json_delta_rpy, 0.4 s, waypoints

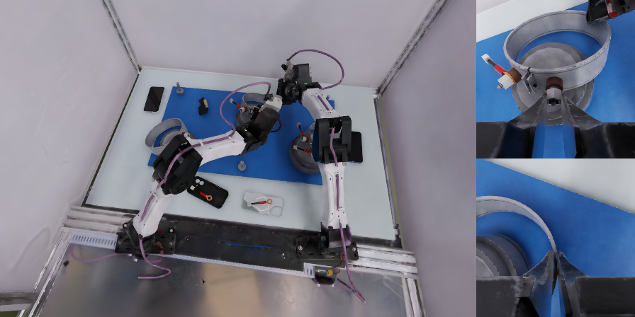R 601 -155 59, 58 44 -69, 29 -90 -33, 5. L 468 -72 115, 92 -9 -39, -22 -93 -31, 15. Camera -149 -25 937, 47 3 -88, 3 -100 -1

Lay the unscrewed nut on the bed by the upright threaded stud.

{"right": {"position": {"x": 0.3, "y": 0.0, "z": 0.3}, "rotation": {"roll": -0.1, "pitch": -0.1, "yaw": 0.1}, "grip": 0.00}, "left": {"position": {"x": -2.4, "y": 2.4, "z": 0.5}, "rotation": {"roll": -32.7, "pitch": 8.3, "yaw": 9.9}, "grip": 0.00}}
